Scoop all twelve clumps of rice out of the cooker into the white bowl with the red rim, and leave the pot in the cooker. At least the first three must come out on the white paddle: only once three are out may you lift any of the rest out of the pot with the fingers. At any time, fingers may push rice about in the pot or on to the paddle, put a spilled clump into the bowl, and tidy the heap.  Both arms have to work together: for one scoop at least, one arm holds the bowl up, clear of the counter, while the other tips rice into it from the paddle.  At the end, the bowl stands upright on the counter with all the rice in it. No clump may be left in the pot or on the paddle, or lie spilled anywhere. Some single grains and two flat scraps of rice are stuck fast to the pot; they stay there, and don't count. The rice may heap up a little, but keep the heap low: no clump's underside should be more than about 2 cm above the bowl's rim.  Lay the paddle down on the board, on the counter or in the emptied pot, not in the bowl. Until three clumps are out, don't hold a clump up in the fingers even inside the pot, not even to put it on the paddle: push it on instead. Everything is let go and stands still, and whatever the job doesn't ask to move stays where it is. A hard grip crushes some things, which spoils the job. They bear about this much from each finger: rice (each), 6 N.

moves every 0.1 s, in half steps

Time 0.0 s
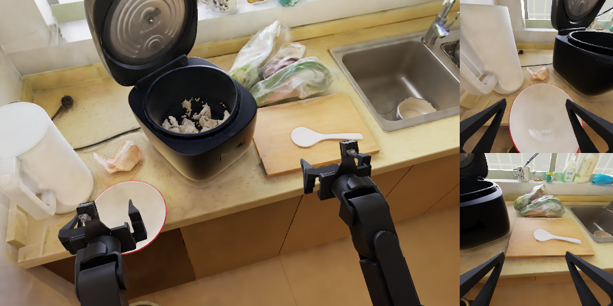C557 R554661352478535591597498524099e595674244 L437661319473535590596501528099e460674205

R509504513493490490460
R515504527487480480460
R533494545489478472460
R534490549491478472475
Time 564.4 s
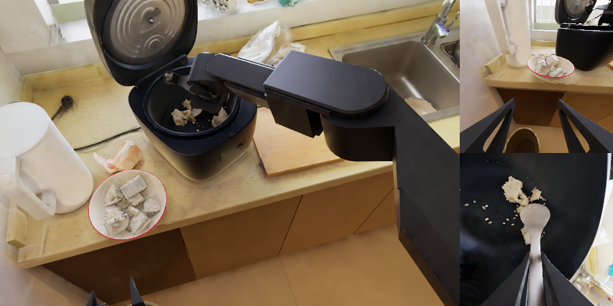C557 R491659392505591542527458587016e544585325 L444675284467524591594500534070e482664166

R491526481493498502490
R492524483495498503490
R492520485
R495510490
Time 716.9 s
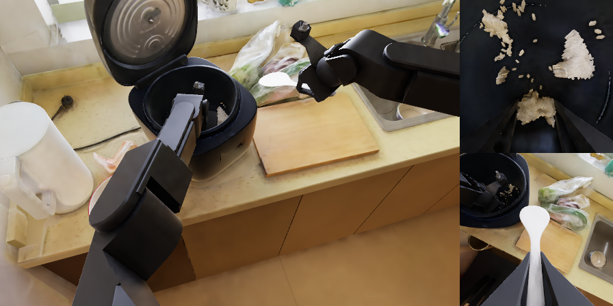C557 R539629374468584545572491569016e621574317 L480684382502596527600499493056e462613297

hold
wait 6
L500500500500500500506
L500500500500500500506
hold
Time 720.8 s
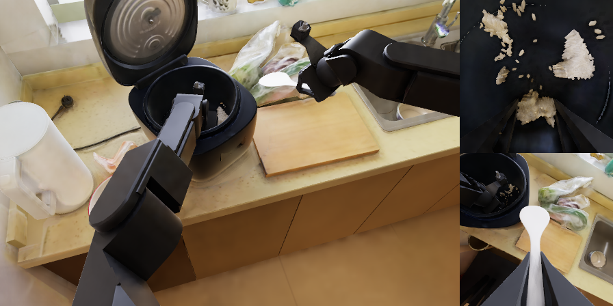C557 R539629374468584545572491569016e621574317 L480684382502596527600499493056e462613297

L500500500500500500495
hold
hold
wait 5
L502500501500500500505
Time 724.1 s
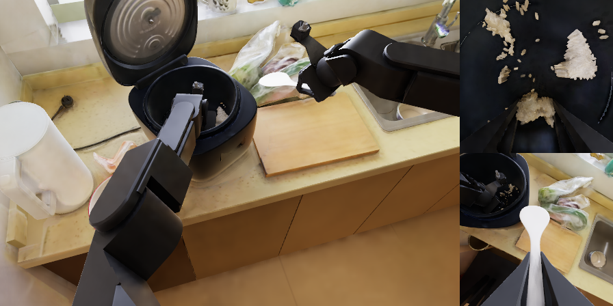C557 R539629374468584545572491569016e621574317 L480684382502596527600500494052e462613297

L502490501
L501486502
L498482501
L495486503
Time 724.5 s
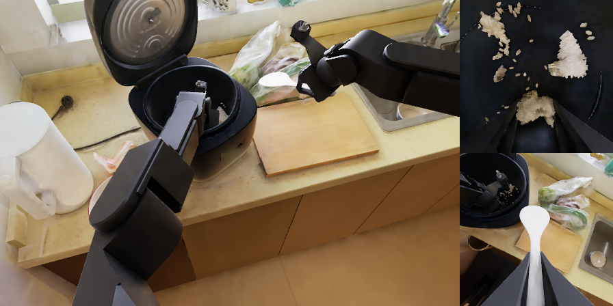C557 R539629374468584545572491569016e621574317 L482682382502596526600499493052e462613297

L491490504
L485494502
L485494502
L485494502
L485496502
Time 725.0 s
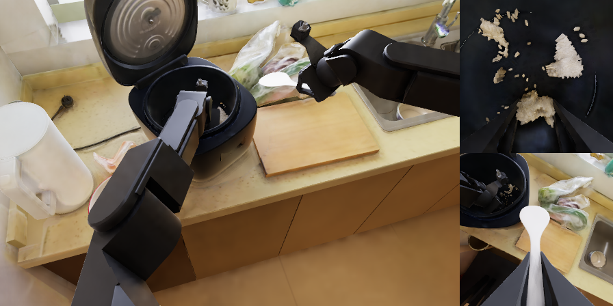C557 R539629374468584545572491569016e621574317 L482681382503596527600499493052e461613297

L485498502
L489498501
L496498501
L496498501
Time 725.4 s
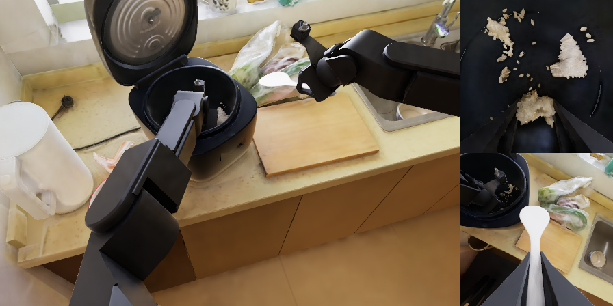C557 R539629374468584545572491569016e621574317 L481681382502596527600500493052e460613296

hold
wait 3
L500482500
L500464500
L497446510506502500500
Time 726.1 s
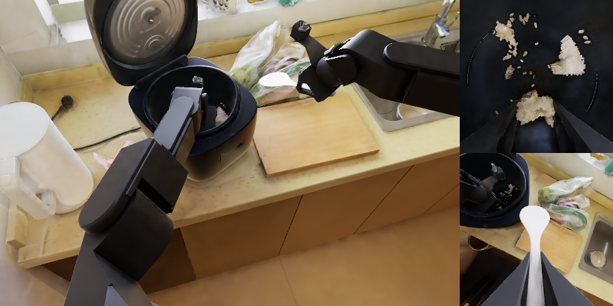C557 R539629374468584545572491569016e621574317 L480677382502596527600500494052e458612296

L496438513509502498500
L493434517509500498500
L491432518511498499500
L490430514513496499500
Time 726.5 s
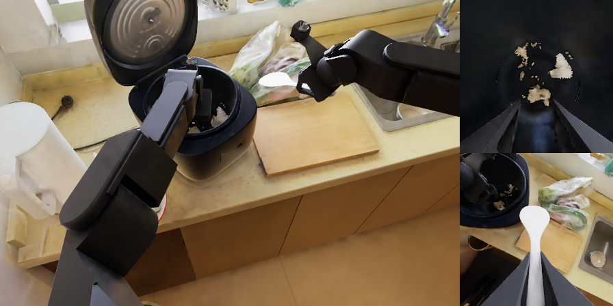C557 R539629374468584545572491569016e621574317 L477664385501595533600501495051e452609296

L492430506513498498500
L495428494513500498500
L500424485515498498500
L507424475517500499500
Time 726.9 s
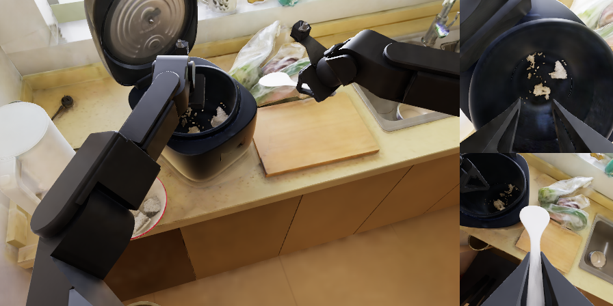C557 R539629374468584545572491569016e621574317 L474650383500591541600501499051e444607293

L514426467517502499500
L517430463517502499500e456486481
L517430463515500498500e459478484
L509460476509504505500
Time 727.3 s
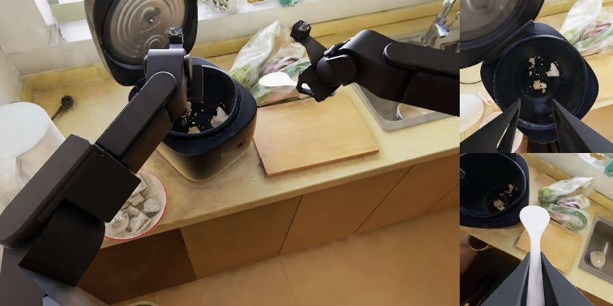C557 R539629374468584545572491569016e621574317 L475636377500587550600499502051e435605289

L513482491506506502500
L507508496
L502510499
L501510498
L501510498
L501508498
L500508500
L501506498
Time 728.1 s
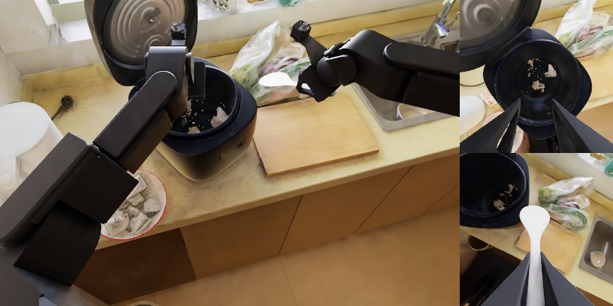C557 R539629374468584545572491569016e621574317 L476635377500586551600500500051e435605289

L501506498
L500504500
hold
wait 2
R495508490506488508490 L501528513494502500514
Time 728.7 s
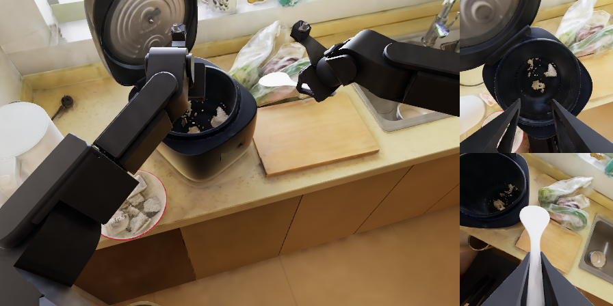C557 R538628374466583545571491570016e622575317 L476635377500586551600500499054e435605289

R489516482510478515490 L501554525485504500514
R506522485505486510490 L500554523485498500508
R505524483505486510490 L512554524485500500500
R489516480510478515490 L514560529486504498500
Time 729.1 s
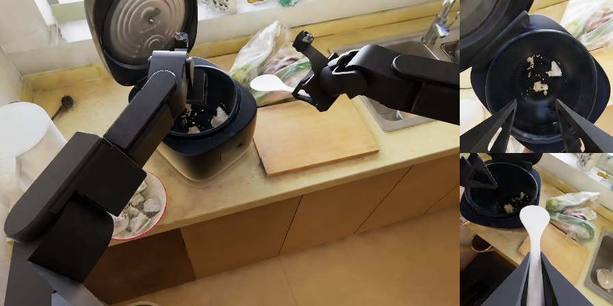C557 R535631372452575545561492579016e625578315 L476646381501590544600501496064e439605291

R497518480505484510490 L507548525488500499500
R504522485505486510490 L503550518488498499500e538488519
R493516481510478515490 L508560517488502499500e546490520
R503522484505486510490 L506546514491500504500
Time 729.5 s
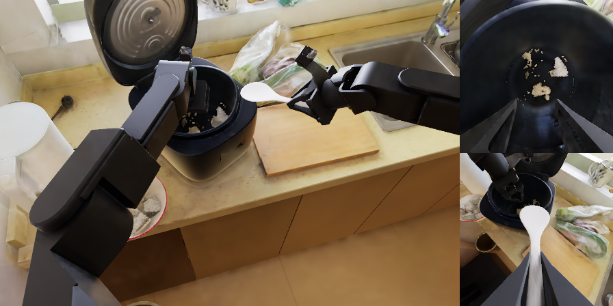C557 R533634368439567541550493586016e629581313 L476658384502593536600500495064e446605295

R505522489506488508490 L514540508492500500500
R499514487509484511490 L516544501492502500500
R505520491505486510490 L515548498492500500500
R513518499501496504490 L518532497
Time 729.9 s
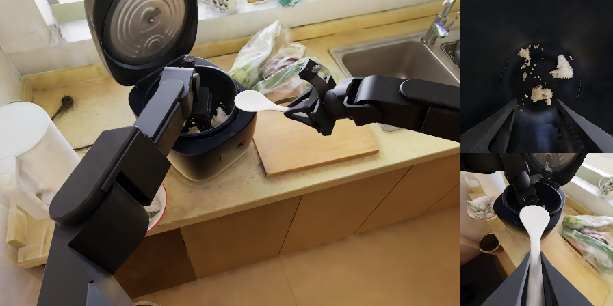C557 R531637364429560536540492591016e630584312 L476665385501595532600501494064e452606296

R512516503501498502490e508516494 L516528494
R505512497505494506490 L518524497496502499500
R506514500503494505490 L520526495
R510508503503496503490 L520524495
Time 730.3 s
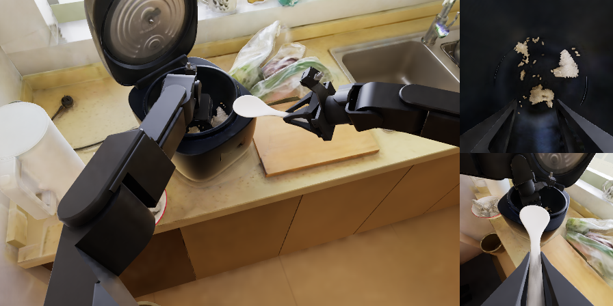C557 R531638363425557534535491593016e631586311 L477670384501595530600501494064e454608296

R508506507503498503490 L520518497
R508510500501498502490 L517516499497500497500
R508510502501498502490 L520514497
R508508502501498502490 L520514497497502497500
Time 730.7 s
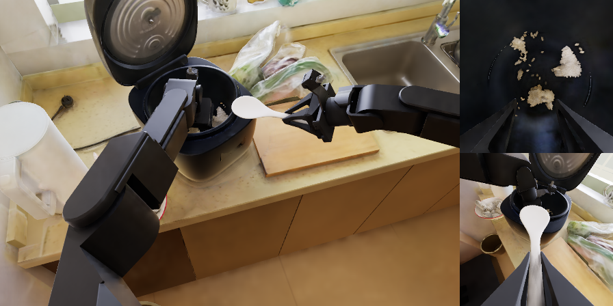C557 R530639362422554532532491594016e631586311 L477673383501596529600501494064e455609297

R509508505501500502490 L520514497
R511506505 L517508499
R512506503 L517502499
R511504505 L518500501
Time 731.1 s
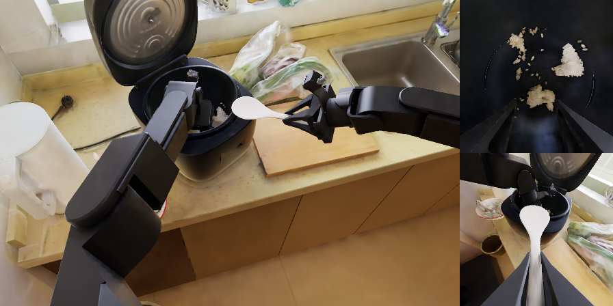C557 R530639362421553531532491594016e631587311 L477674383502596528600500493064e455609297

R509504505 L518500501
R507502504 L518500501
R503500503 L514498502
L506498502
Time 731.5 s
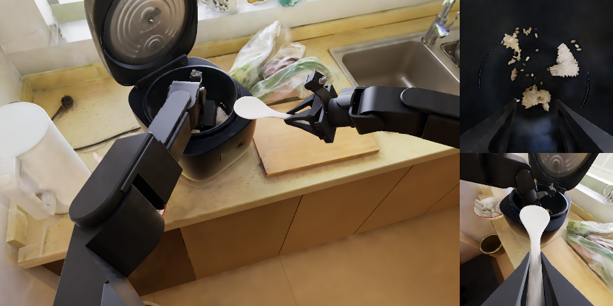C557 R531640363422554532532491594016e632587311 L479675383503596528600499493064e456609297

hold
hold
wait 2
L501506498
L501512498
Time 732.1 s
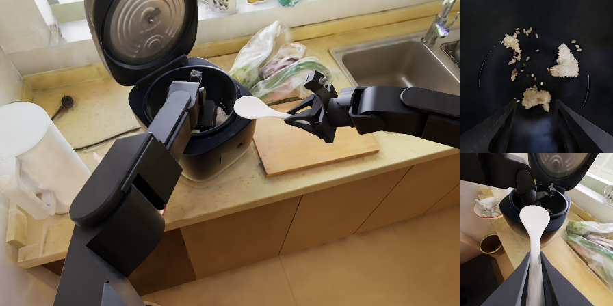C557 R531640363422553532533491594016e632587311 L479675383503596528600499493064e457609297

L501514496
L501520496
L501522496
L501518496
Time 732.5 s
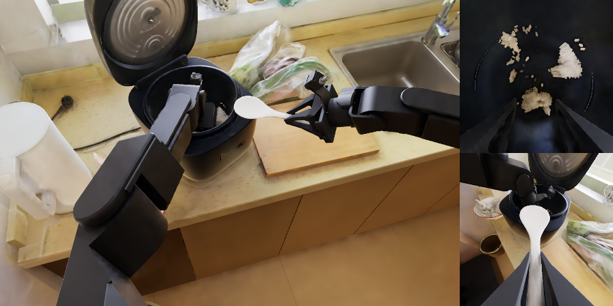C557 R531640363422553532533491594016e632587311 L479677383503596529600499493064e458610297

L499518496
L501518496
L502518494
L502518494
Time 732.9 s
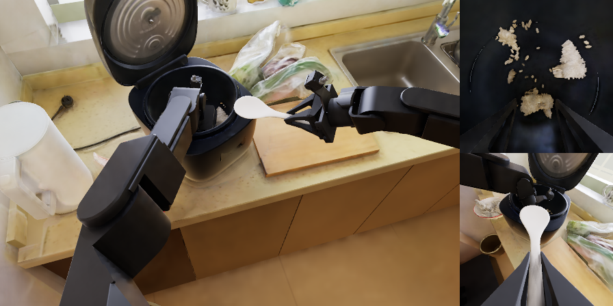C557 R531640363422553532533491594016e632587311 L479679383503596529600499493064e459610297

L501518496
L501516496
L501516496
L501514496
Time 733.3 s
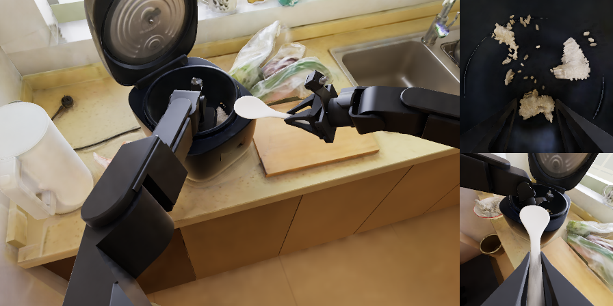C557 R531640363422553532533491594016e632587311 L479681383503596529600499493064e460611297

L501512496
L501510496
L503510497
L503510497
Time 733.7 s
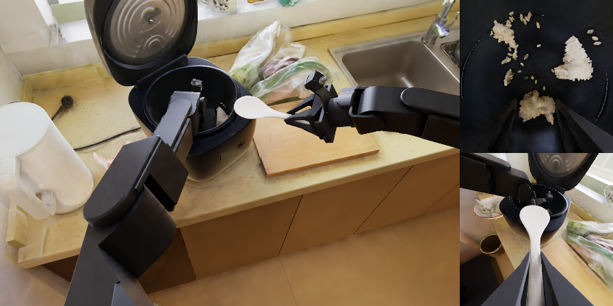C557 R531640363422553532533491594016e632587311 L479682383503596528600499493064e461611297

L503508497
L501506496
L501506496
L501506496
L501504498
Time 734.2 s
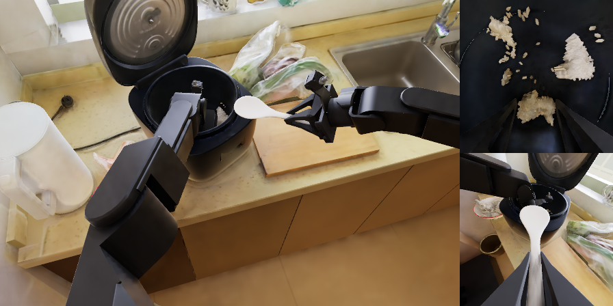C557 R531640363422553532533491594016e632587311 L479683383503596528600499493064e461611297

hold
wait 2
L500500500499500502495
L500498500499500502495
L502498501500500500495
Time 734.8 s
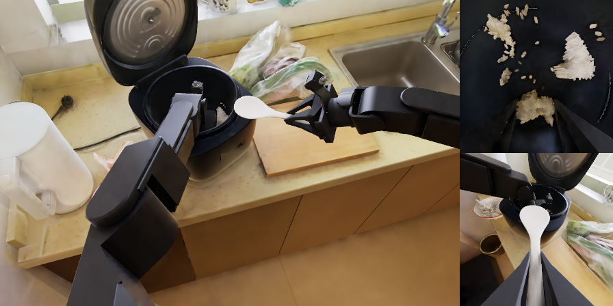C557 R531640363422553532533491594016e632587311 L480683383503596528600499493058e461611297

L499498502500500500495
L499498502500500500495
hold
hold
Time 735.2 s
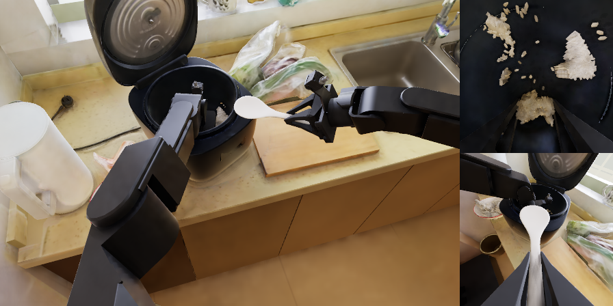C557 R531640363422553532533491594016e632587311 L479684383503596527600499493053e462611297

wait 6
L500500500500500500506
L500502500500500500506
L500502500500500500505
hold
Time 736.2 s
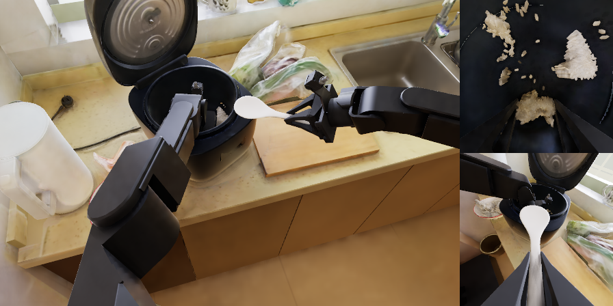C557 R531640363422553532533491594016e632587311 L479684382502596527600499493059e462611297

hold
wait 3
L500500500500500500495
L500500500500500500495
L500500500500500500495
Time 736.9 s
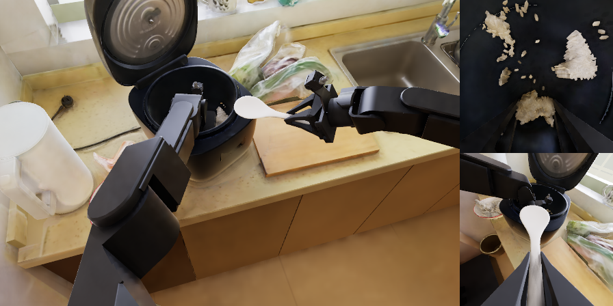C557 R531640363422553532533491594016e632587311 L479684383503596527600499493054e462611297

hold
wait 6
L500500500500500500506
L500500500500500500506
hold
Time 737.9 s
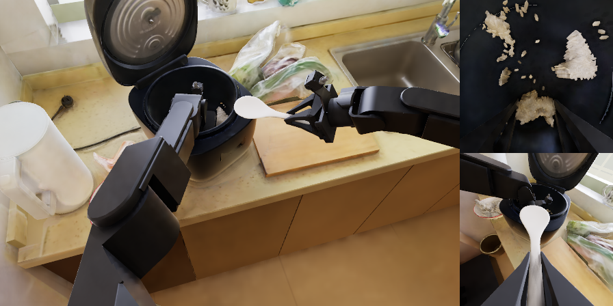C557 R531640363422553532533491594016e632587311 L479684383503596527600499493057e462611297

hold
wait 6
L500500500500500500495
L500500500500500500495
L500500500500500500495
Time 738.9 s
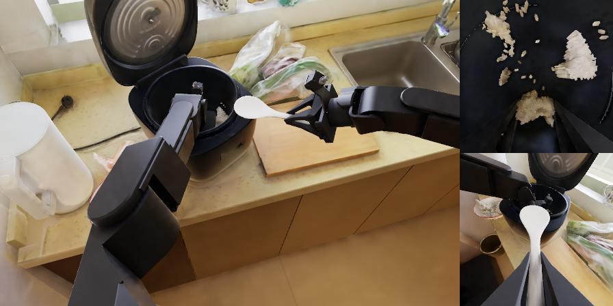C557 R531640363422553532533491594016e632587311 L479684383503596527600499493053e462611297

hold
hold
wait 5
L500500500500500500505
L500500500500500500505
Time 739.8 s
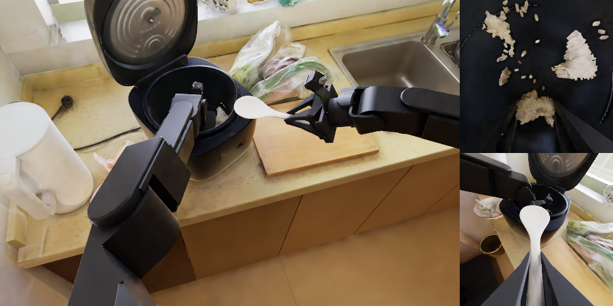C557 R531640363422553532533491594016e632587311 L479684383503596527600499493054e462611297

hold
hold
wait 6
L500500500500500500495
L500500500500500500495
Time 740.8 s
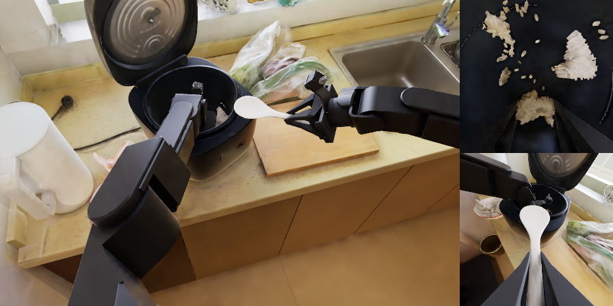C557 R531640363422553532533491594016e632587311 L479684383503596527600499493053e462611297

hold
hold
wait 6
L500500500500500500506
L500500500500500500506
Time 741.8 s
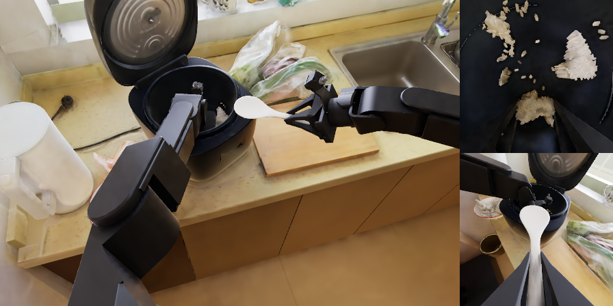C557 R531640363422553532533491594016e632587311 L479684383503596527600499493055e462611297

hold
hold
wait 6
L500500500500500500495
L500500500500500500495
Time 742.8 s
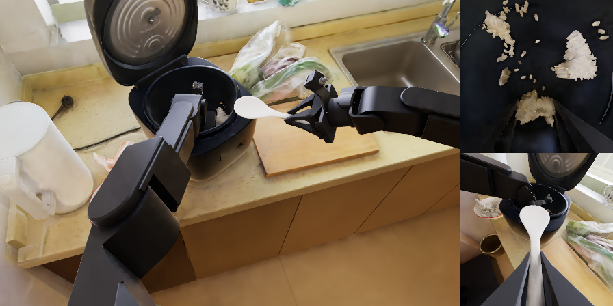C557 R531640363422553532533491594016e632587311 L479684383503596527600499493054e462611297

L500500500500500500495
hold
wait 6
L500496500
L500494500
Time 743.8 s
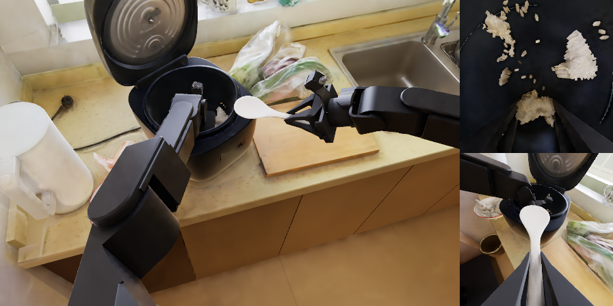C557 R531640363422553532533491594016e632587311 L479684383502596527600499493052e462611297

L500486500
L500480500
L501468502
L487460502
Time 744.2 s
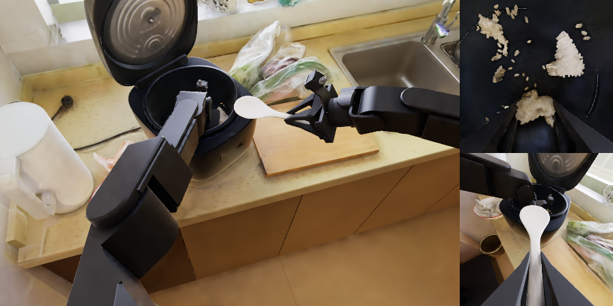C557 R531640363422553532533491594016e632587311 L482681382503597526600499493052e461611297

L476440510
L479424517506500500500
L482414520508500500500
L481416515506500500500
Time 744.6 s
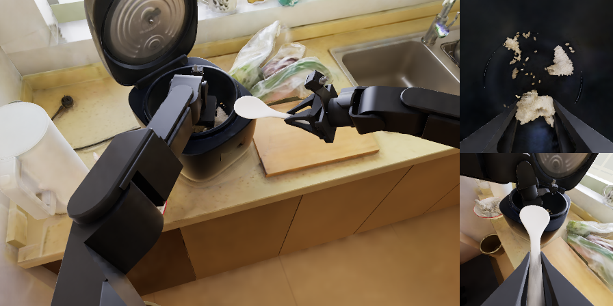C557 R531640363422553532533491594016e632587311 L480669383502596527600500493052e456607297

R500506500 L480420511506500500500
R500510500 L481418509506500500500
R500514500 L484418506
R498514499 L487416502506500500500
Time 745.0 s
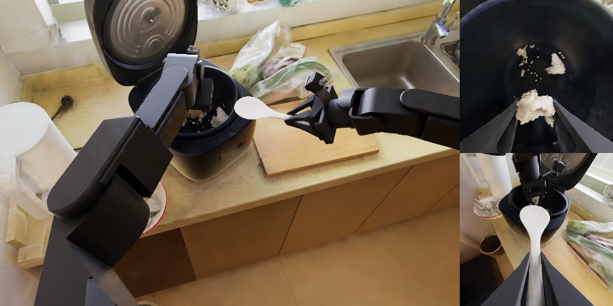C557 R532641363422553533533491594016e631588311 L479656384501596528600501493052e452601297

R477512506 L488416499507500498500
R457510511 L488418497507502498500
R429506515 L487426496e468456495
R411502514 L488432497e474454497
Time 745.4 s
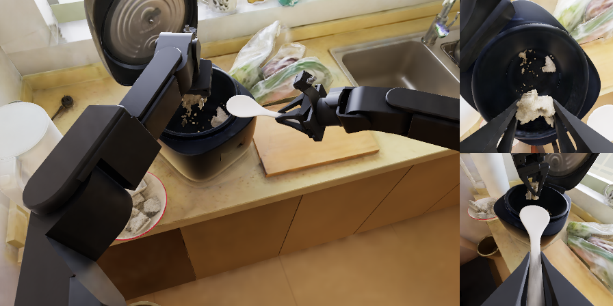C557 R525643366422554533534490594016e626589315 L479643383504595529600498493052e447596297

R416500517 L480442498506500508500
R421496521 L484468497
R422492525 L487488496
R422490523e437518530 L484496497
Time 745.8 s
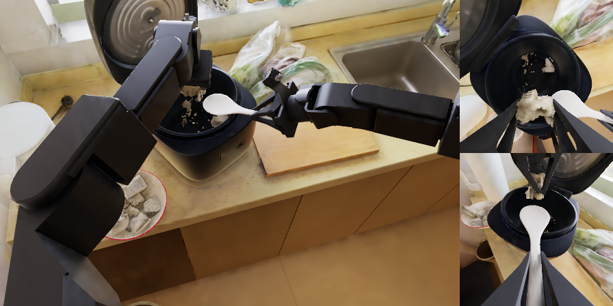C557 R512644370423555532533491594016e615592321 L480637383503595531600499493052e446592297

R439486516e455516520 L482496499e488478497
R451488513 L482496499e488474497
R460504509 L473490500502498507500
R455502506 L485492500
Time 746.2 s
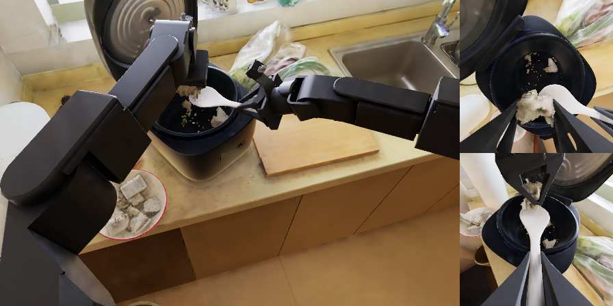C557 R504643373422554533533491594016e608593324 L477637383501595531600501494052e445589296

R456498502 L501498498
R466496503 L504500499
R472494502
R472494502 Le500478500
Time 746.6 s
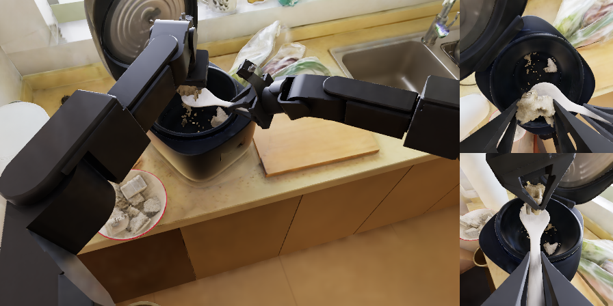C557 R501643374422554533533491594016e604594325 L478637383503595531600499493052e445589296

R470492502 Le500476500
R468492501 L489496501
R468490501
R473490499 L502504499
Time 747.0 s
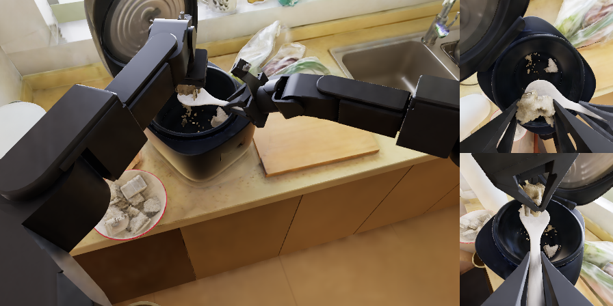C557 R499644375423554533534491594016e602594326 L477636383501595532600501493052e445586296

R478488498 L504504499
R482488497
R483488495
R483488495
